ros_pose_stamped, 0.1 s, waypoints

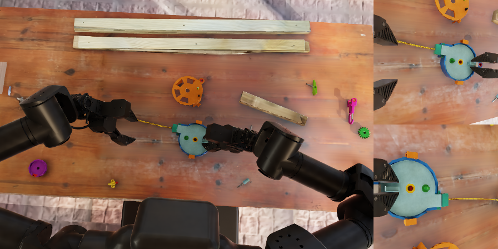R 332 -81 48, 6 49 -87, 99 -12 1, 16. L 340 174 126, -1 -42 -91, -100 0 0, 59. Camera 141 -22 1122, 22 2 -97, 7 -100 0
right_pose: {position: {x: 0.3320, y: -0.0812, z: 0.0480}, orientation: {x: -0.721, y: -0.643, z: -0.194, w: 0.169}}
right_gripper: {position: 0.0162}
left_pose: {position: {x: 0.3400, y: 0.1737, z: 0.1256}, orientation: {x: 0.690, y: -0.692, z: 0.149, w: 0.153}}
left_gripper: {position: 0.0588}

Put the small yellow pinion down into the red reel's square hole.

right_pose: {position: {x: 0.3336, y: -0.0824, z: 0.0493}, orientation: {x: -0.723, y: -0.641, z: -0.195, w: 0.167}}
right_gripper: {position: 0.0186}
left_pose: {position: {x: 0.3395, y: 0.1736, z: 0.1259}, orientation: {x: 0.689, y: -0.693, z: 0.149, w: 0.153}}
left_gripper: {position: 0.0596}
